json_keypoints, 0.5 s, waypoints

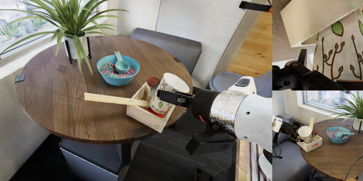R 478 168 96, 75 -43 -51, 63 69 34, 88. Camera 423 523 399, 33 -67 -66, -85 -51 10
{"arm": {"points": [388.7, 220.0, 157.4, 444.1, 131.0, 77.9, 512.5, 205.9, 115.0]}}

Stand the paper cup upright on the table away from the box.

{"arm": {"points": [391.8, 216.9, 158.4, 449.0, 127.7, 80.3, 516.4, 202.9, 118.5]}}
